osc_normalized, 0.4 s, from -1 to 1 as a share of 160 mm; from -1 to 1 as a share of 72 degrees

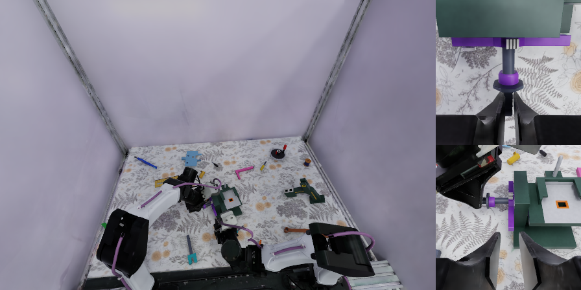R 218 35 127, 95 27 -13, 28 -96 1, 23. L 309 118 61, 12 -47 -87, -96 -26 1, 9. Camera -95 53 879, 70 -5 -72, -9 -100 -2

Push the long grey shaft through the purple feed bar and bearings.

[0.000, 0.000, 0.000, 0.000, 0.000, 0.000, 0.46, 0.045, 0.018, -0.018, 0.000, 0.000, 0.000, 1.00]
